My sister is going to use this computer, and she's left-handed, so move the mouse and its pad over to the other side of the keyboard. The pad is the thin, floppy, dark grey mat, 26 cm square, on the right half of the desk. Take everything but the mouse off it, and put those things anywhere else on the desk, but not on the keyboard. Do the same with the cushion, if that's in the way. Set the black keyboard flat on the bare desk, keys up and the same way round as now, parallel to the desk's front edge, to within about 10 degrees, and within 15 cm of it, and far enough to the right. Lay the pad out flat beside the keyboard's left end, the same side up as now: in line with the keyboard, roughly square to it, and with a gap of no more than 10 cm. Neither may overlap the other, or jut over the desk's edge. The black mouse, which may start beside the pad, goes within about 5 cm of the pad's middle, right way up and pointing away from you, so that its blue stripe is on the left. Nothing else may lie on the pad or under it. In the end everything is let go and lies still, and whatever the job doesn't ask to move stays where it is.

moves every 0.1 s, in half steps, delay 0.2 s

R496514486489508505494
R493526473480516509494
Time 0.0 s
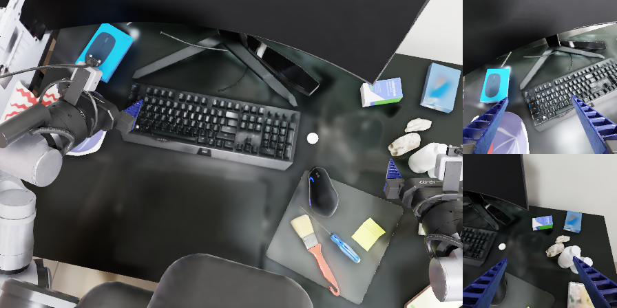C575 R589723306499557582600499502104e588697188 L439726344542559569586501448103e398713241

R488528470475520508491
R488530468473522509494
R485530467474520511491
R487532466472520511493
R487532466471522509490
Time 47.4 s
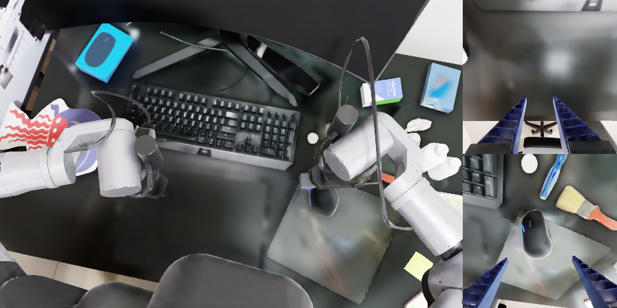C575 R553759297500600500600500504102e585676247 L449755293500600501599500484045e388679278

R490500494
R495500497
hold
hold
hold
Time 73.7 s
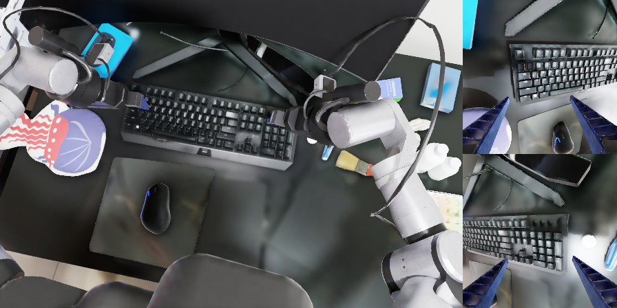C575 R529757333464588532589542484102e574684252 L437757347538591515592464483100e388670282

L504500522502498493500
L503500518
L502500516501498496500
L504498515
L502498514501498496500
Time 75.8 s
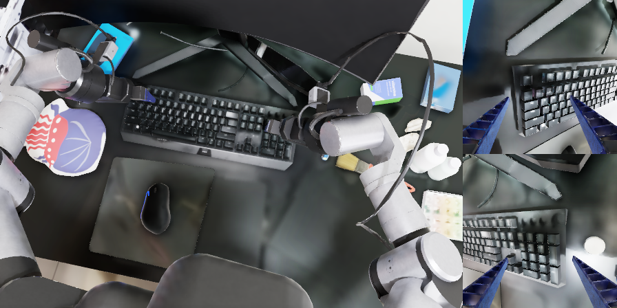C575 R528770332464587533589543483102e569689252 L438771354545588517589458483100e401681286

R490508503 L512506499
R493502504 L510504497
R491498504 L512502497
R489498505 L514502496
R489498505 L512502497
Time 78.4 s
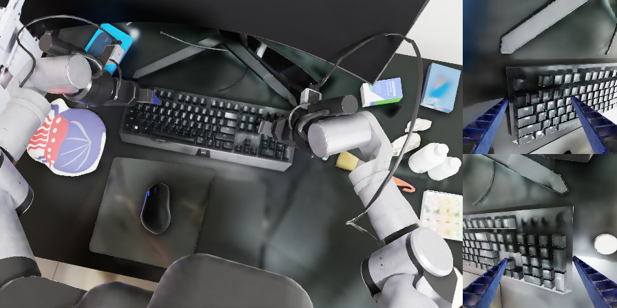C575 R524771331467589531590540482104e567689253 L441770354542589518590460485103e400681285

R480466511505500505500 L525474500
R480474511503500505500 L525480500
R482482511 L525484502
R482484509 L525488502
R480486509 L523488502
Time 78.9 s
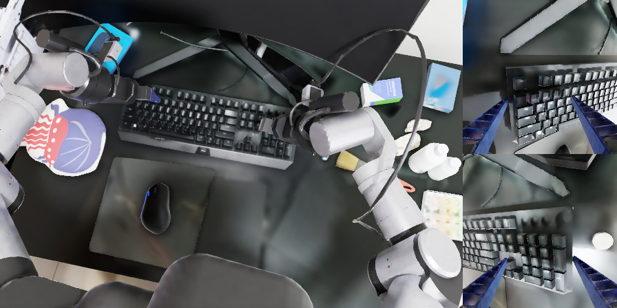C575 R525767332467589532590540481104e569688253 L441767353543589518590460484103e397679285

R480484509503498505500 L523490502
R480484509503498505500 L523490502
R480484509 L523490502
R480484509 L523490502
R480484509 L523490502
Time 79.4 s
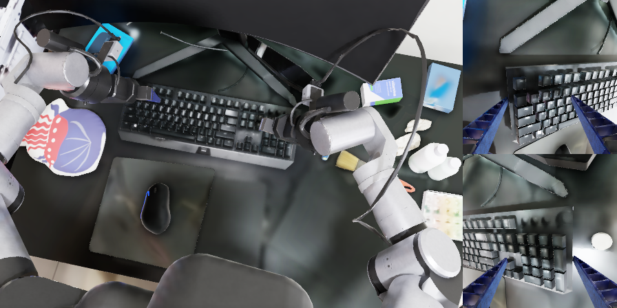C575 R525767332467589531590540482104e570688252 L441767354543589518590460484103e397679285

R480484509 L523490500
R480484509 L523490500
R480486509 L523490500
R480484509 L523490500
R480484503503502505500 L524490498
R481484497503502505500 L526490497501504496500
R483488482503504503500 L533490491501508496500
R485488473503506503500 L536490487501512496500
R486488462505506505500 L538488480500512494500
R487488458505506505500 L540490477498512494500
R490488455503506505500 L545490476498512494500
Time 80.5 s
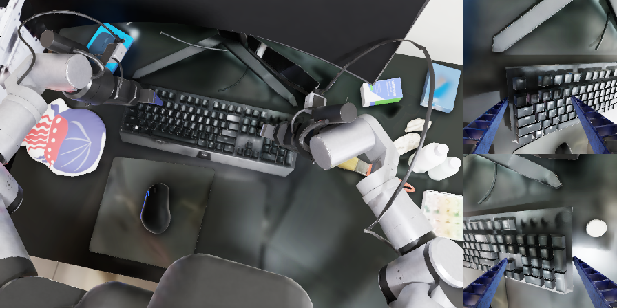C575 R526767325469589534588540475104e575689247 L444767351543589516589460479103e397679285

R493488456503508505500 L547490475501514496500
R497488455505508505500 L551490472501514496500
R495486456505506505500 L550490471499512496500
R500484459505506505500 L554490470498510494500
R503484462505506505500 L556490469500510494500
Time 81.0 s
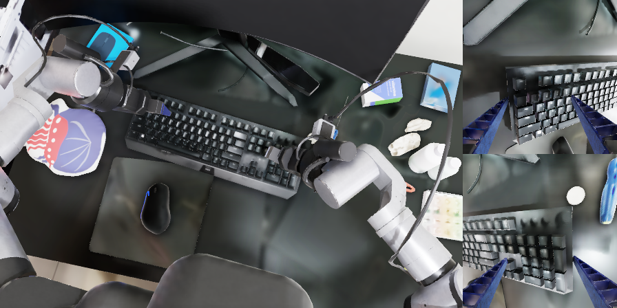C575 R529767311473589536586539468104e585690235 L450767345544589511587460471103e396679284

R509484463505504505500 L561490466500510494500
R511484464506504507500 L563490465501510496500
R517484471506504507500e524498448 L565490465501508496500
R522484472505504505500e522496451 L568490466498508494500
R526484475505502505500 L574488466498508494500
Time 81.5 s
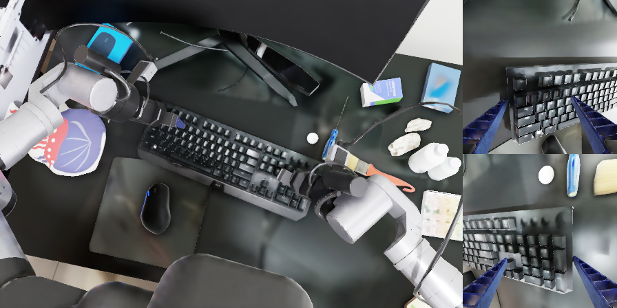C575 R536767298474589537584540463104e592689223 L459767338545589509585461466103e396679284

R529486478505502505500 L576490466500506494500
R534486481505502505500 L578488467500506494500e517518502
R534486481505500505500 L578488467500506494500e521520503
R537486484505500503500 L580488467500504494500
R536486487505500505500 L578488467500502494500
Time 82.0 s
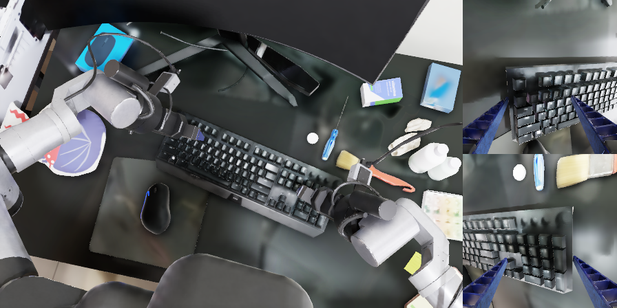C575 R548767289475589538583540461104e598684212 L472767331545589507584460464103e398681285

R539486490505500505500 L578486467500504494500
R541488491505500503500 L580486467500504494500
R543488491507498502500 L579486463500502492500
R543488489505498505500 L578486459500500492500
R541488489505498505500 L575486456500500492500
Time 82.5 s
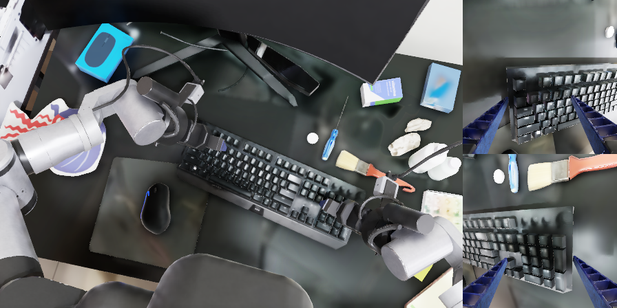C575 R561767283475589538584540462104e603676204 L485768324544589508585461465103e403683286

R543488489505498503500e506480474 L575484454500502492500
R538490488505496503500e504484474 L569484449500500494500
R535490485505496503500 L567484446500498494500e519526493
R529490484504496501500 L559484441500500492500e513528488
R525490483504496501500 L554484438497498490500
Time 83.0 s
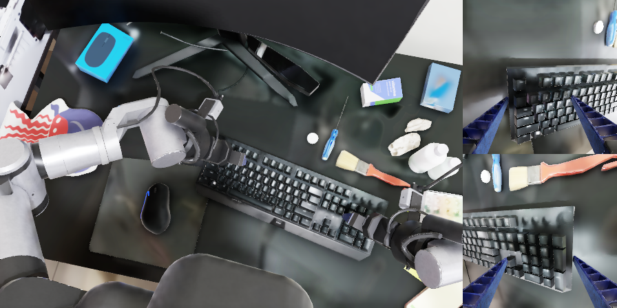C575 R573766276472589537585541466104e605669197 L496768315543590511587462468103e407687286

R518490481503494503500 L548484436499496490500
R515492480503494503500 L544484431500496492500
R509492479503494503500 L537484428498498492500
R505492478503494503500 L534482431497498490500
R499492480503494503500 L530484430499496490500
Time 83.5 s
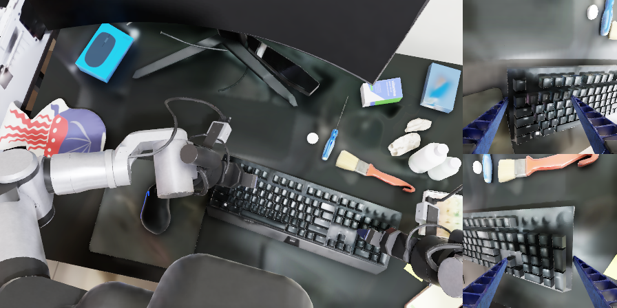C575 R580766268470589535587541472104e605664193 L500768302542590514589462474103e408692282

R496494478502492501500 L528486431499496490500
R492496477502492501500 L523488430497498490500
R486498477503492503500 L520488433498498492500
R484500479501494504500 L519490439500498492500e499534465
R485502483501494504500 L521490445499498490500e499534463
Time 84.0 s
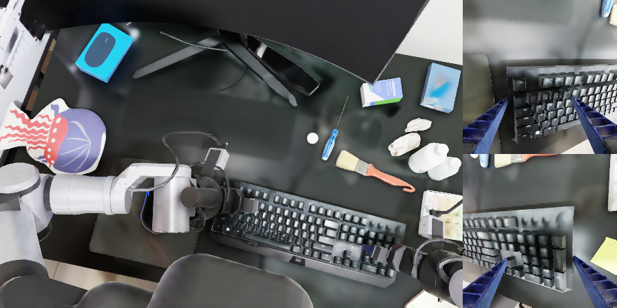C575 R581767260468588534589541478104e605661190 L499769288541590517590462480103e406698277

R485502489501494504500 L522490459497498490500
R486502495 L525490469499500490500
R485506500 L526492481499502490500
R484508500 L527494485497502490500
R486508502 L527494493499502490500
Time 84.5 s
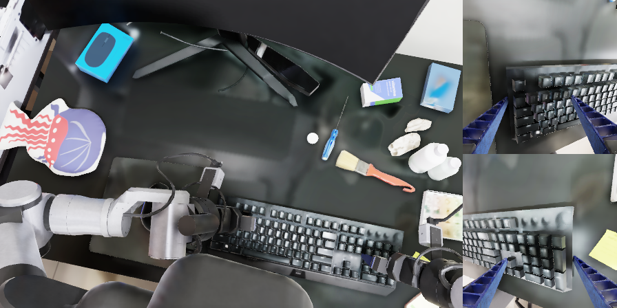C575 R581769257467588533589541481104e605661188 L498771281541590518591462483103e404702271

R489508505 L525496493499504490500
R497506505 L519494493500504492500
R501504502 L513494495500502492500
R505502503 L509494496500502492500
R505500503 L507496496500502494500
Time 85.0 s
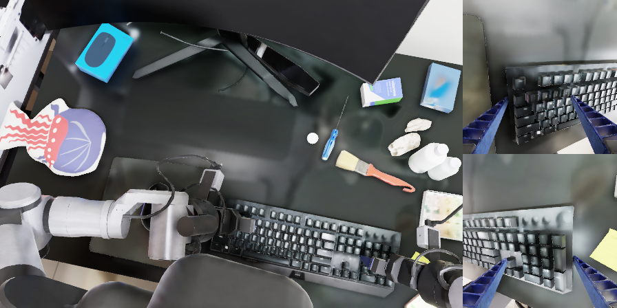C575 R581771257465588533589542481104e605663188 L498772281542589518590461483103e404703270

R509498502 L503494497
R512496499 L499494498
R515496496 L496494501
R519500493 L492494502
R516502492 L495496503
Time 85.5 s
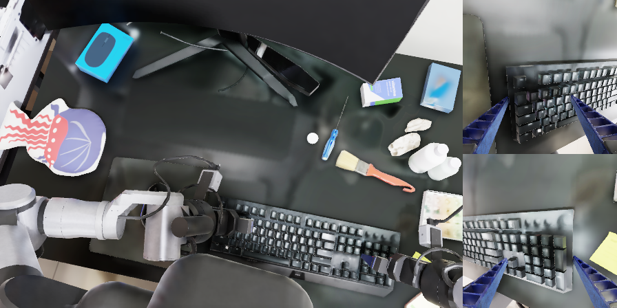C575 R582771257464587534588543482104e604664188 L498772280544588517589459482102e402702270

R511502493 L495500505
R507502494 L495502505
R507500496 L495502505
R507500496 L495502505
R505500497 L495502505
R503502497 L497502505
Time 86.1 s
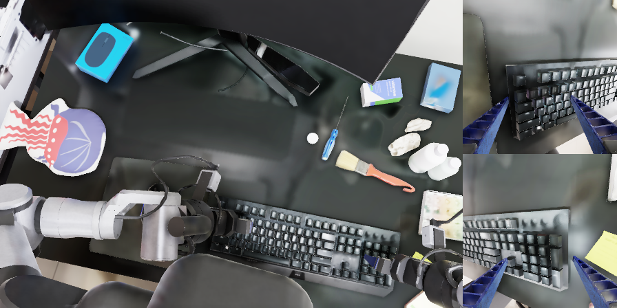C575 R583771257465587533588543481104e604664188 L497771280545588517589458482101e401701270

L499502504
hold
hold
hold
hold
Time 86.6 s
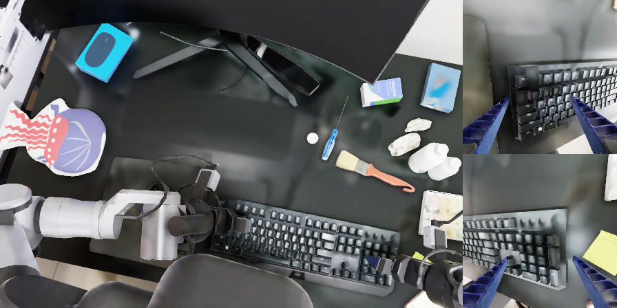C575 R584770256465588533589542481104e605660188 L497771280544588517589458482101e400700271

R501476498 L498476501
R503452497 L496450501
R507436502 L493434504
R508434500 L489432505
R518436499498498492500 L473438509500500508500
R526438495495498487500 L462444512500502516500
R530440494494498485500 L455450516503502520500e505474526
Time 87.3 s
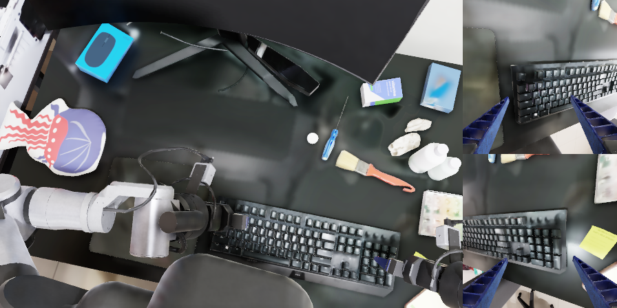C575 R587756255467589532590540481104e605646190 L493757281542589517590461482101e399695274

R535444491492498484500 L449456517503502520500e504476522
R532452490492498486500 L448458515501502520500
R530458490493498487500 L447458520501500520500
R517476495496500493500 L465468515502500514500
R504492501 L482482509502500508500
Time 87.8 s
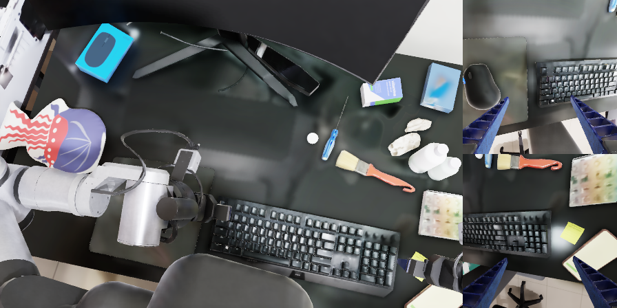C575 R595743253478594525594527480104e601624199 L479746285524596517596479481101e399687281

L488490503
R499498504 L488492503501500504500e498468515
R499498504 L490492503502502506500e499464519
R499498504 L490492501
R499498504 L490492501499500504500
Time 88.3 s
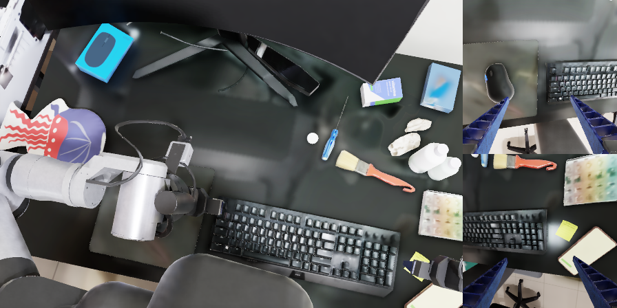C575 R596742253479595525594526480104e600621201 L476743287519597518597484481101e398682284

L490494501
L497496503
Le500486506
Le500488506
hold
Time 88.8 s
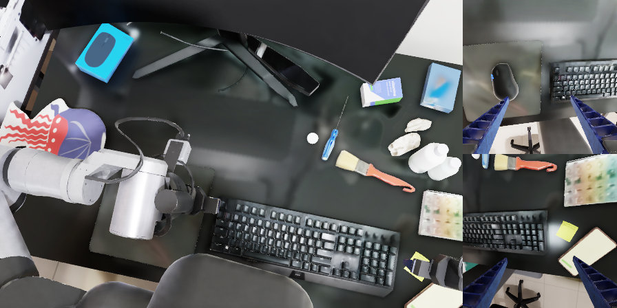C575 R596742253479595525594526480104e600621201 L474742287518597517597486481101e398679286

hold
hold
hold
hold
hold
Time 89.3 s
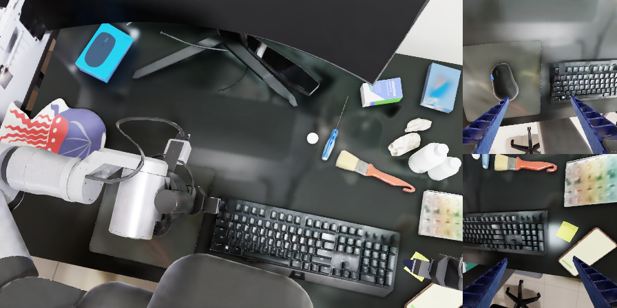C575 R596742253479594525594526480104e600621201 L474742287517597518597486481101e398677286

hold
hold
hold
hold
hold
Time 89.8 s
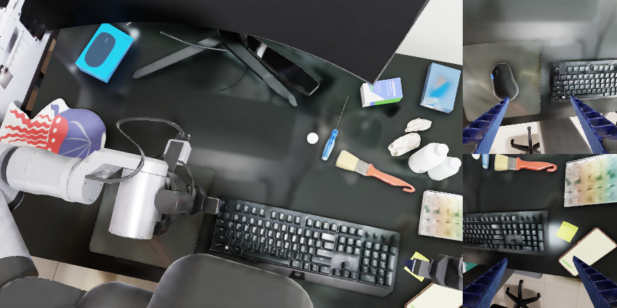C575 R596742253479594525594526480104e600621201 L474742287517597517597486481101e398677286

hold
hold
hold
hold
hold
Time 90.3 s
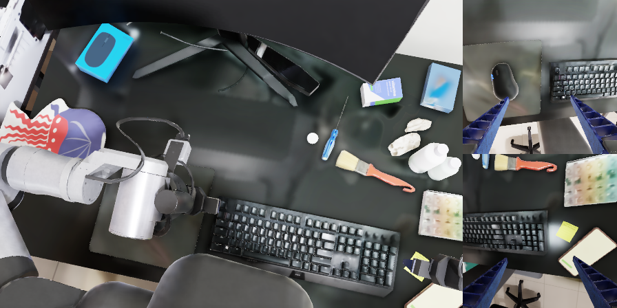C575 R596742253479594525594526480104e600621201 L474742287517597517597486481101e398677286

done
